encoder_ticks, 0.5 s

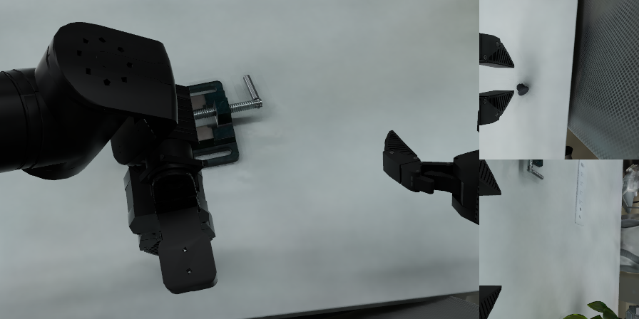R joints 3 -14 -10 -145 -34 82 -12, 486 -243 136, 81 10 -58, 13 -99 0, 108. L joints -110 23 -131 -95 3 -19 -57, 399 76 57, 0 0 -100, -7 100 0, 31. Camera 157 28 771, 44 -5 -90, -12 -99 0
2077,1892,1930,400,1664,2981,1912,108,792,2307,560,965,2079,1836,1404,31

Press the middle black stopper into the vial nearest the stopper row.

2077,1892,1930,400,1664,2981,1912,108,808,2297,582,1010,1918,1612,1458,32
